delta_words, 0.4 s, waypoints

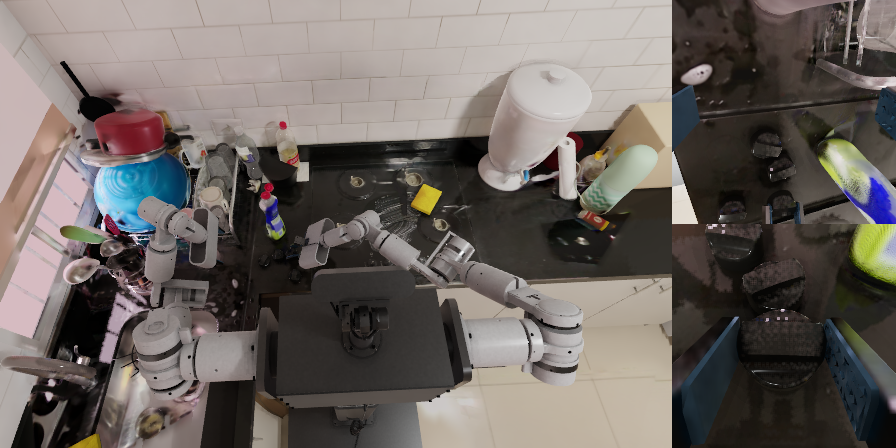R -180 1176 594, -69 72 14, 20 0 98, 42. L -400 1067 560, 0 96 29, -1 -29 96, 94. Camera 1221, -2 86 52, 100 2 0

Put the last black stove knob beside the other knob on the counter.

R right 1 down 25 near 1 tipaway 0 close 14 L down 2 near 1
